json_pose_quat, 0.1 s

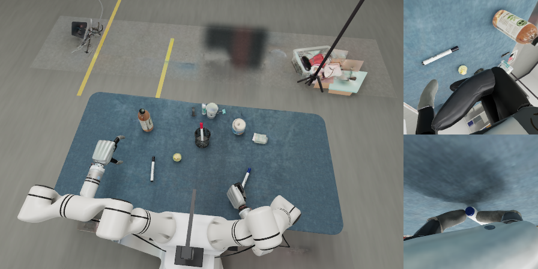R 256 -231 22, 56 -42 -71, 62 78 3, 13, tips 7 103 113, -8 120 141, -16 85 90, -29 92 71, -48 91 67. L 331 374 224, 43 -49 -75, 87 1 49, 103, tips 3 70 139, 11 162 138, 21 84 89, 45 91 98, 52 87 60. Camera -99 -32 1259, 47 3 -88, 10 -100 2
{"right": {"position": [0.256, -0.231, 0.022], "rotation": [0.365, 0.311, 0.870, -0.113], "gripper": 0.013, "thumb": [0.007, 0.103, 0.113], "index": [-0.008, 0.120, 0.141], "middle": [-0.016, 0.085, 0.090], "ring": [-0.029, 0.092, 0.071], "little": [-0.048, 0.091, 0.067]}, "left": {"position": [0.331, 0.374, 0.224], "rotation": [0.350, 0.705, 0.617, -0.001], "gripper": 0.103, "thumb": [0.003, 0.070, 0.139], "index": [0.011, 0.162, 0.138], "middle": [0.021, 0.084, 0.089], "ring": [0.045, 0.091, 0.098], "little": [0.052, 0.087, 0.060]}}

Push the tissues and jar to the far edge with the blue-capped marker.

{"right": {"position": [0.276, -0.217, 0.041], "rotation": [0.331, 0.365, 0.868, -0.067], "gripper": 0.000, "thumb": [0.007, 0.102, 0.114]}}
